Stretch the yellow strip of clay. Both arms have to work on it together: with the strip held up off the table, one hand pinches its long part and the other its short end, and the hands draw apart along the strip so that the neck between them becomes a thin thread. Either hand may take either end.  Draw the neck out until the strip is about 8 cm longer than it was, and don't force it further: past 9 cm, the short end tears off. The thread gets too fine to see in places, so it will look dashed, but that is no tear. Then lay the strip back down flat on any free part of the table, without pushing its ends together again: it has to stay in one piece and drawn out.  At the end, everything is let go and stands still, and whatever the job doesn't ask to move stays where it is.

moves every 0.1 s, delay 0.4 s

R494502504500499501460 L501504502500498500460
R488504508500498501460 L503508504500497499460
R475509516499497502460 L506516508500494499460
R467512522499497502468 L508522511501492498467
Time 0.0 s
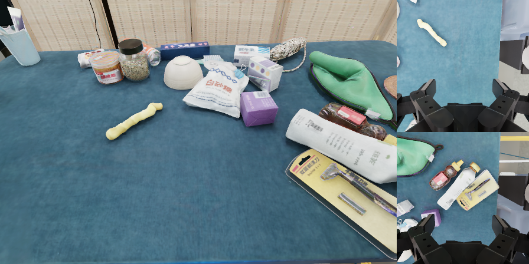C546 R563511309501600501496501400085e558426190 L435510311502600501498501400085e433428191

R457515529499496504477 L510528515501490498476
R453517532499495504486 L511531516501488498484
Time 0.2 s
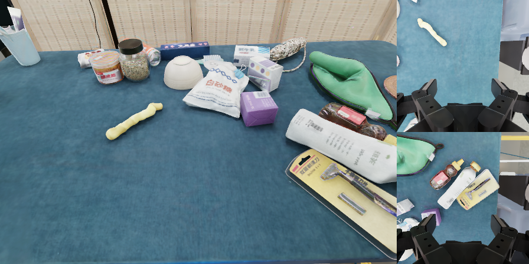C546 R562511309500600501497501400077e558426191 L436510311502600501500501400077e433427192

R451518533499494504500 L512533517501487498493
R450518533499494504500 L512532517501487498500
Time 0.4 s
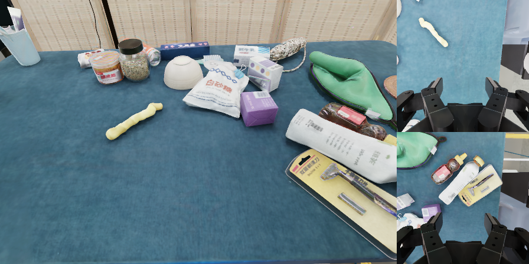C546 R557513313499600501500501400058e559424195 L437514313503600501505501400060e434426194

R450519532499495505500 L511533515501487498500
R451519532499495505500 L511532516501487498500
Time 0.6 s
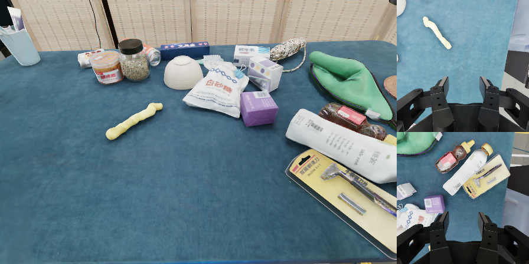C546 R547516318496600500503500400042e559422203 L439520315504600502513502401044e434425198

R452521532499494504500 L512533516501488497500
R451522532499494504500 L511533515501488497500
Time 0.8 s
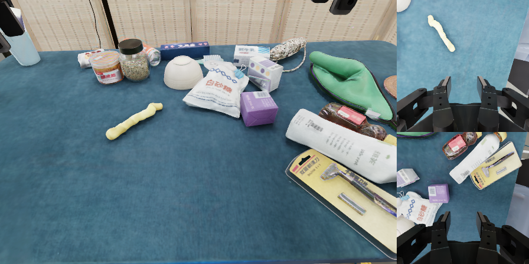C546 R537520325494600499508500400040e559420213 L441526319506600503522502403040e435422204

R451523531499494504500 L510533515501487498500
R452524531499494505500 L511533515501487498500
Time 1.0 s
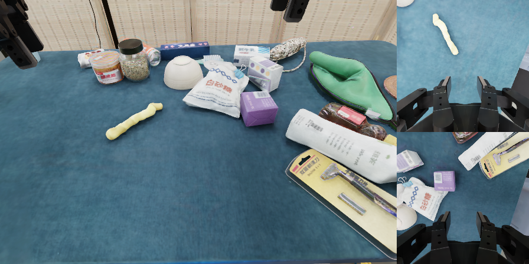C546 R527524331490600498512500401040e557419223 L443533322507600504532502405040e436421211

R453526529499494505500 L511534514501488498500
R453528529499494504500 L510534514501488497500
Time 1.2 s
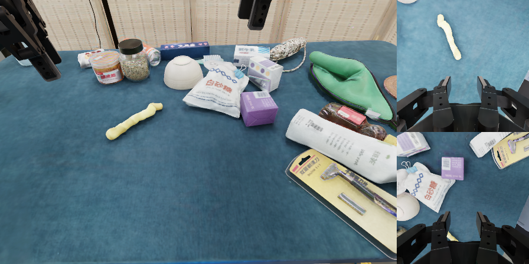C546 R516529338488599497517499401040e555420233 L446540325508600506540502409040e436420218

R458529525499495504500 L510531513501488498500
R461529521499495504500 L509528511501489498500
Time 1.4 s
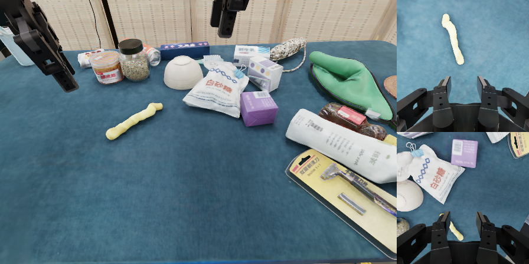C546 R509532342486599497520499402040e553421241 L447545327509599507547502412040e436419224

R472527516499496503500 L507524509501491498500
R475525512499497502500 L506522507501493498500
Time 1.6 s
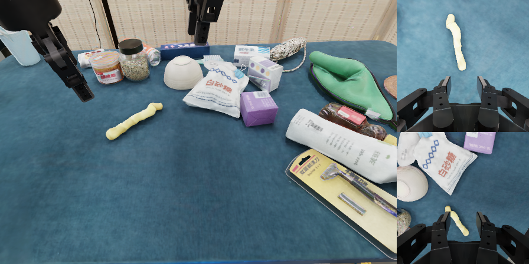C546 R497539349482598495526500403040e549425253 L449554330510599508557501418040e437419235

R482522508499497502500 L504517506501494499500
R488520505500497502500 L504514505501495499500
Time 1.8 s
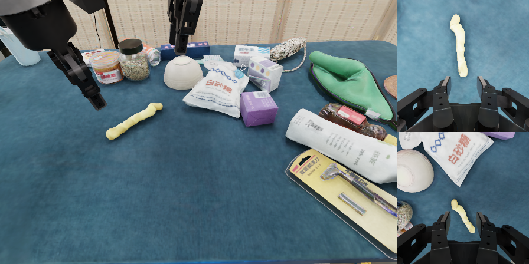C546 R488545354479598493529500404040e546430262 L451560332511599510564501423040e437420242

R495515502 L503509503501497499500
R496510500 L502507501500498499500
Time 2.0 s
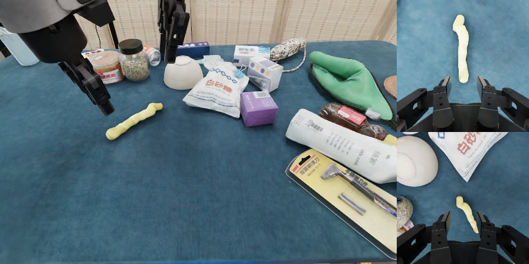C546 R482551357478597492532500405040e543434268 L452565334511599511569500427040e438422248

R497504500 L502503501
L501501502
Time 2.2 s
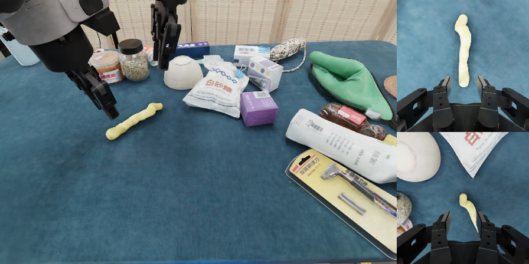C546 R479555358477597491534500406040e542437272 L453568335511599512572500430040e438423252

hold
hold
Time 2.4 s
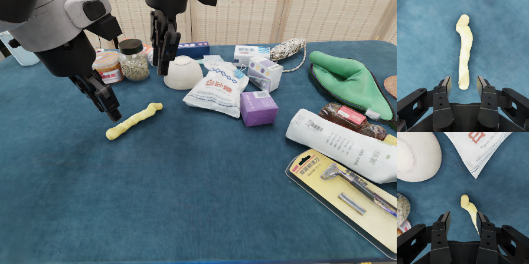C546 R478558358476597491535500406040e541438273 L453570335512598513573500432040e438423254

hold
hold
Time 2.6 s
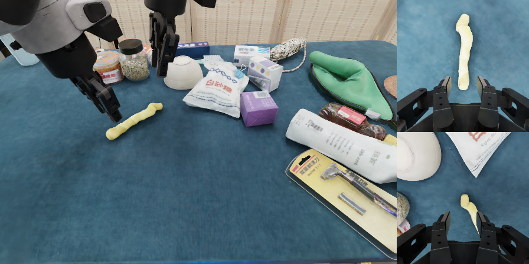C546 R477559358476597491535500406040e541438274 L453570335512598513573500432040e438424255

hold
hold
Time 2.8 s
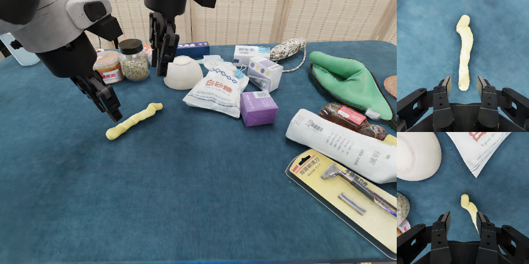C546 R477559358476597491535500406040e541438274 L453570335512598513573500432040e438424255

hold
hold
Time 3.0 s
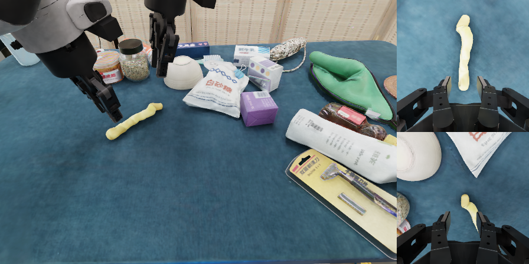C546 R477559358476597491535500406040e541438274 L453570335512598513573500432040e438424255

L501511500
L501521501
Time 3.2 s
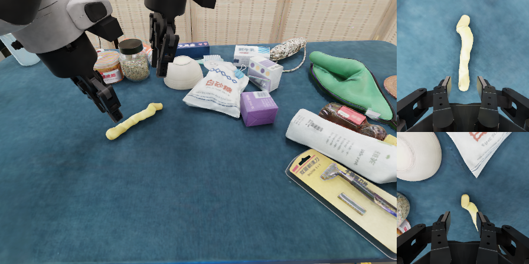C546 R477559358476597491535500406040e541439274 L453570335512598513573500432040e438424255

L502528503
L502526504501499501500
L502514504
L501507502
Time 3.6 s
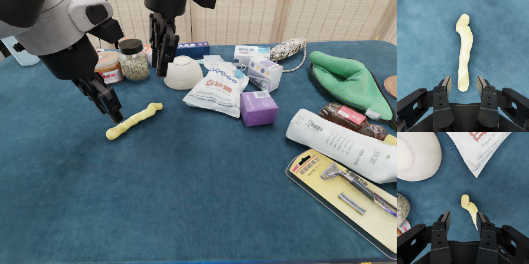C546 R477559358476597491535500406040e541439274 L454573335512599512573499432040e439425258

L500502501
L500502501
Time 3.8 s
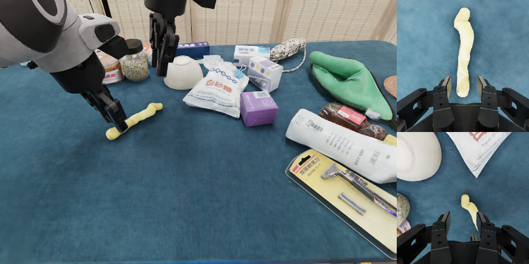C546 R477559358476597491535500406040e541439274 L454579336512599512574500432040e439427264

L500502501500500500460
L500501501500500500460
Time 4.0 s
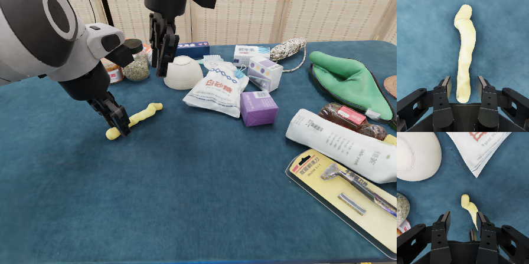C546 R477559358476597491535500406040e541439274 L455582336511599513574500433040e439429268

L499500500500500500463
L499501500500500500472
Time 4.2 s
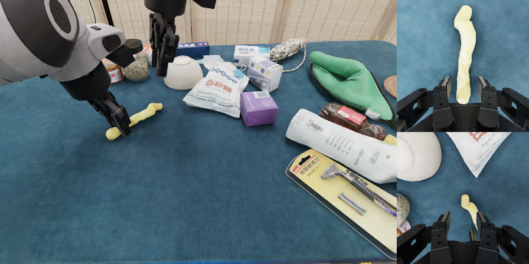C546 R477559358476597491535500406040e541439274 L455582336511599513574500433040e439429268

L499500500500500500481
L499500500500500500485
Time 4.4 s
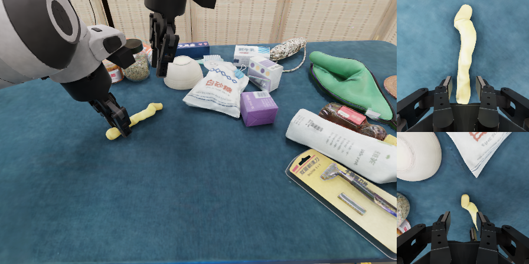C546 R477559358476597491535500406040e541439274 L455583336511599513574500433033e439430268

L499500500500500500485
L499500500500500500485
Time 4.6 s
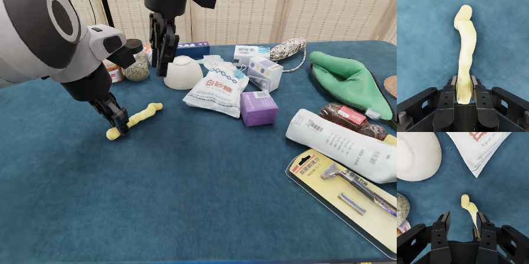C546 R477559358476597491535500406040e541439274 L455583336511599513574500433017e439430269

L499496500
L500491500
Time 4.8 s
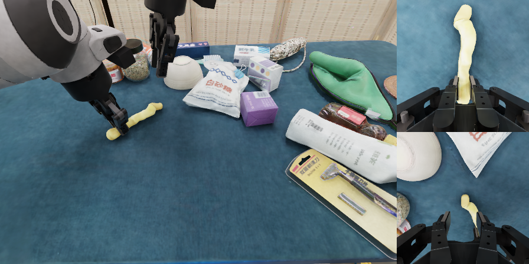C546 R477559358476597491535500406040e541439274 L455583337511599513574500433014e439430268

R499500498 L499483498
R498501497 L499477496
R496502494 L497478494
R495502494 L497482494
R495502494 L497487494
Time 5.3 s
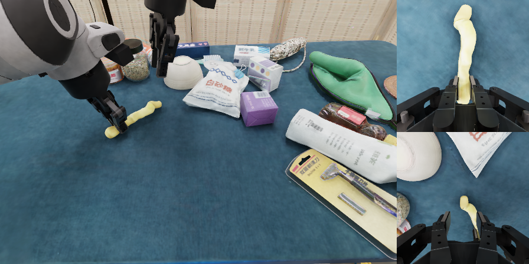C546 R477559358476597491535500406040e541439274 L454581337511599513574500433014e439429267

R498500496 L499491496
R499500496 L499493496
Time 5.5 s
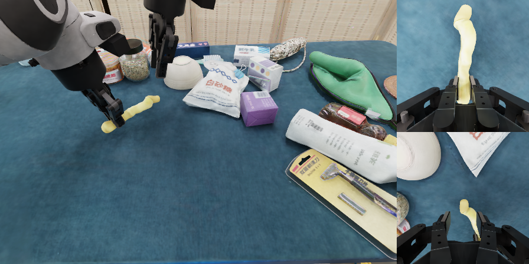C546 R477559358476597491535500406040e541439274 L454576336511599513574500433014e439426262

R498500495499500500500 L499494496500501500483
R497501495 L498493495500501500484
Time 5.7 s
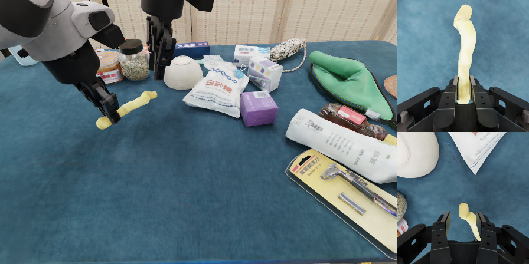C546 R475560357476597491535500406040e540439274 L453573335511599513574500433014e439425258

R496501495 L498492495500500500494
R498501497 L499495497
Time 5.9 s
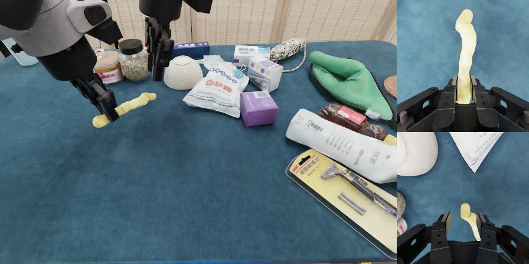C546 R475560356476597491535500406040e540439274 L453571335511599513574500433017e439424256

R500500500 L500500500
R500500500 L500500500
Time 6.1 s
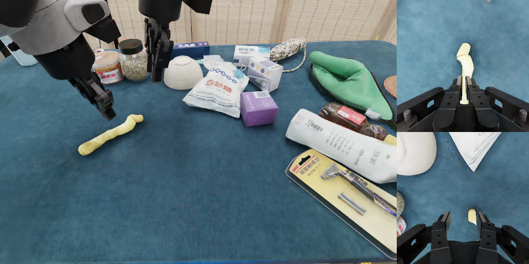C546 R474560355476597490535500406040e540438274 L452570334511599513574500432004e439423254

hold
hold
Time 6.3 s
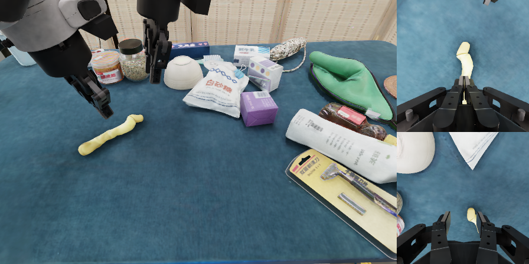C546 R474560354476597490535499406040e540438273 L452569334511598513574500432001e438423253

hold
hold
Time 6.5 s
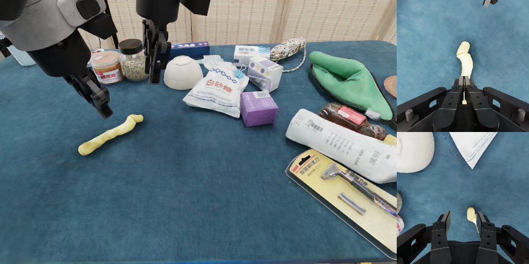C546 R474561355476597490535499406040e540438273 L452569334511599513574500433001e438423252

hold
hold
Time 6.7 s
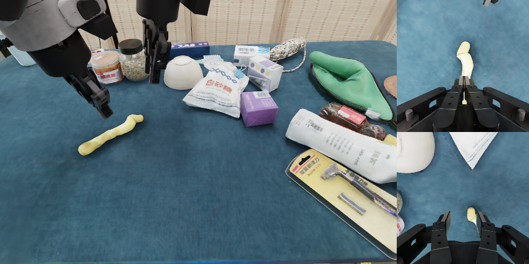C546 R474561354476597490535499406040e540438273 L452569334511599513574500433001e438423253

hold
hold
